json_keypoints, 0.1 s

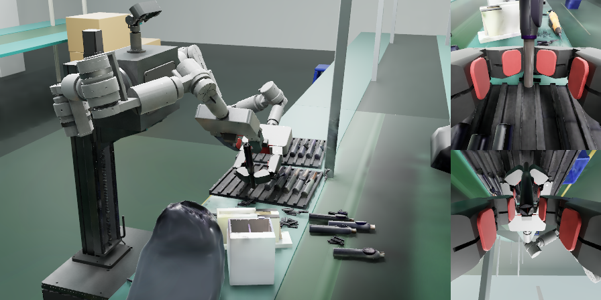R 423 -32 237, 2 79 -62, -100 3 1, 54. L 428 20 85, 0 -91 -42, -100 2 -5, 2. Camera 935 -1681 852, -32 88 -34, 94 34 0
{"right": {"points": [421.0, -125.8, 311.2, 460.3, -32.6, 236.7, 386.2, -30.4, 237.3]}, "left": {"points": [427.5, 128.3, 135.7, 416.9, 19.8, 84.3, 438.9, 19.3, 85.5]}}

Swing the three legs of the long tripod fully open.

{"right": {"points": [421.0, -124.3, 310.2, 453.6, -31.0, 235.6, 392.5, -29.2, 236.2]}, "left": {"points": [427.4, 128.0, 136.0, 417.8, 19.5, 84.8, 437.8, 19.1, 85.8]}}
